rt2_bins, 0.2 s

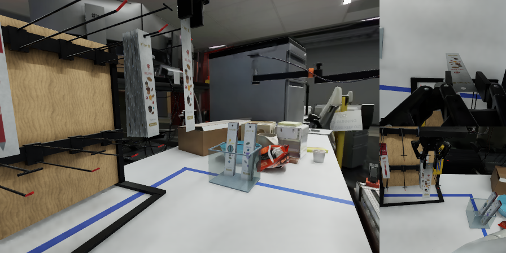R 356 133 397, -3 1 -100, -11 99 1, 33. Camera 191 398 267, 54 -83 -13, -84 -54 -2

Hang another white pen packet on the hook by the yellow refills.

0 128 128 128 128 129 127 254
